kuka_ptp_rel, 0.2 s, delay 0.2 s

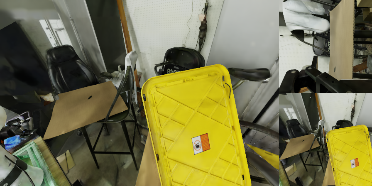R joints 86 67 20 -94 -61 66 81, 113 403 -8, 86 -51 -3, -4 -1 -100, 87. Camera 200 -497 544, 61 54 -58, 62 -78 -8

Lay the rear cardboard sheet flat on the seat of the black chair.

PTP_REL {A1 -0.12, A2 0.01, A3 0.12, A4 0.03, A5 -0.10, A6 -0.11, A7 -0.01}
GRIP(87.6)
